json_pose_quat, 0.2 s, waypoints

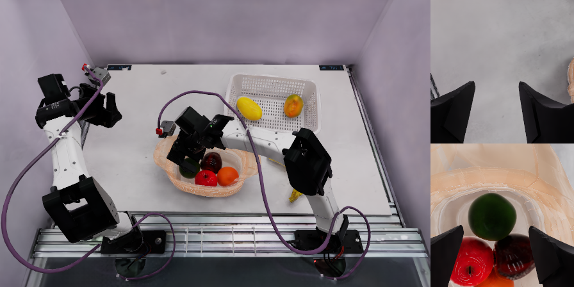R 254 136 96, 16 54 -83, 96 -29 0, 83. L 340 369 240, 74 -34 -59, -41 -91 0, 59. Camera -204 30 933, 52 2 -85, 0 -100 -2
{"right": {"position": [0.254, 0.136, 0.096], "rotation": [0.176, -0.767, -0.570, -0.235], "gripper": 0.083}, "left": {"position": [0.340, 0.369, 0.240], "rotation": [0.098, 0.871, -0.188, 0.443], "gripper": 0.059}}

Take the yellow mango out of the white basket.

{"right": {"position": [0.261, 0.121, 0.164], "rotation": [0.153, -0.781, -0.555, -0.240], "gripper": 0.084}}
